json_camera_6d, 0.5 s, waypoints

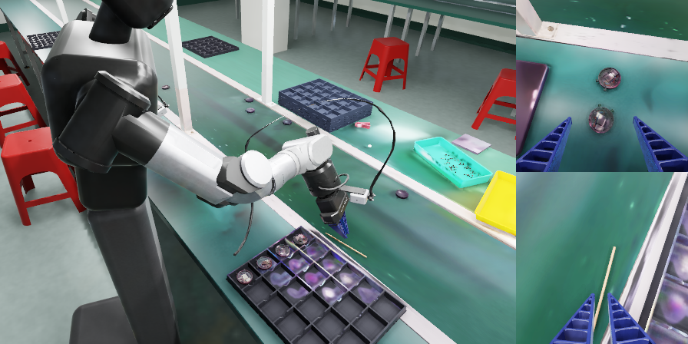R 253 177 1013, 50 81 32, -43 54 -72, 17. L -338 -98 1323, 45 30 84, 74 41 -54, 75. Camera 788, 0 -80 -60
{"right": {"position": [0.253, 0.177, 1.013], "rotation": [0.754, -0.221, -0.619, -0.431, 0.545, -0.720], "gripper": 0.017}, "left": {"position": [-0.338, -0.098, 1.323], "rotation": [0.502, -0.864, 0.039, 0.740, 0.405, -0.537], "gripper": 0.075}}

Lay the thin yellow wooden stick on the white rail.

{"right": {"position": [0.252, 0.205, 1.034], "rotation": [0.756, -0.222, -0.616, -0.429, 0.542, -0.723], "gripper": 0.018}, "left": {"position": [-0.338, -0.098, 1.323], "rotation": [0.502, -0.864, 0.040, 0.740, 0.404, -0.538], "gripper": 0.075}}
